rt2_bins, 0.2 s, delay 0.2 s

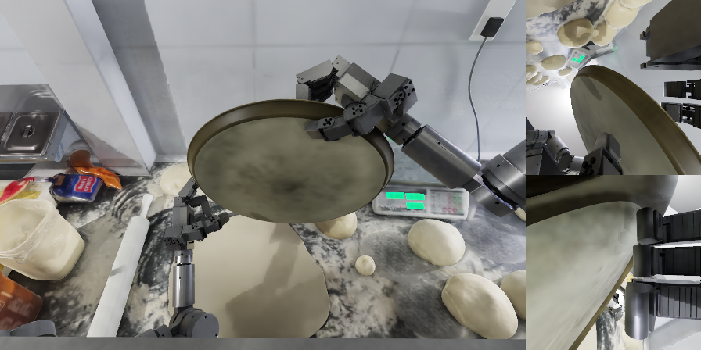R 381 -51 576, -44 83 -35, -89 -45 5, 0, tips -59 -77 127, -56 -79 95, -31 -89 85, -6 -90 64. L 437 109 306, 10 -97 23, 99 11 3, 73, tips -59 71 137, -72 151 129, -51 180 130, -11 105 31. Base. Camera 59 0 803, 69 1 -72, 1 -100 -1

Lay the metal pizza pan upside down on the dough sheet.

0 128 128 128 128 128 128 255 128 128 128 128 128 128 128 128 128 128 128 128 127 127 129 128 128 128 107 128 128 128 128 128 128 128 128 128 128 128 128 128 128 128
